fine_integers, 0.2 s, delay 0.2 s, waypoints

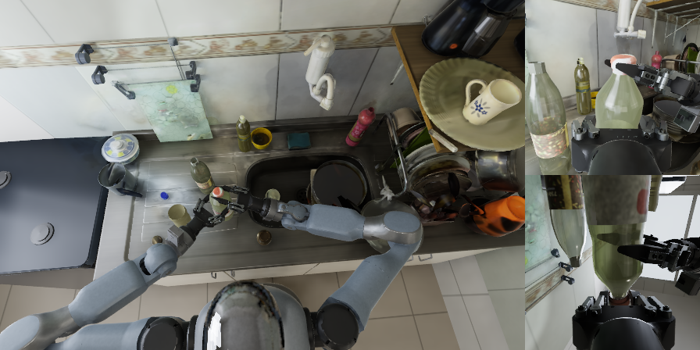R 418 105 415, 24 91 34, -97 25 -1, 35. L 429 93 322, 74 -62 -25, -64 -77 -1, 74. Camera 70 -37 1266, 43 -2 -90, -7 -100 -1
41832,10535,41496,-7980,10263,11343,3518,42900,9344,32192,20710,-7590,16067,7382

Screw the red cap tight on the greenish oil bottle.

41674,10523,41110,-7966,10356,11381,2270,42874,9576,32200,21353,-6692,16527,5679
